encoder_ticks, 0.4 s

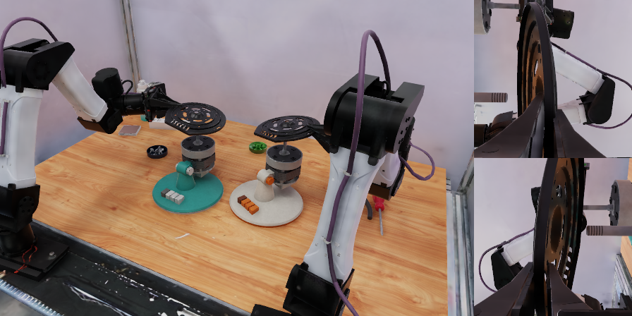R joints -16 104 42 70 -71 100, 380 -236 218, 57 82 5, -1 6 -100, 5. L joints -2 114 53 72 68 -104, 400 122 211, 35 -94 7, 5 9 99, 5. Camera -369 -308 585, 81 28 -52, 33 -94 1
1862,3227,2523,2849,1235,3185,5,2025,3350,2655,2864,2818,864,5

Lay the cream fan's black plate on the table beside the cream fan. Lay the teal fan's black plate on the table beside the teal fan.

1861,3226,2521,2857,1236,3188,0,2024,3348,2655,2867,2814,860,0
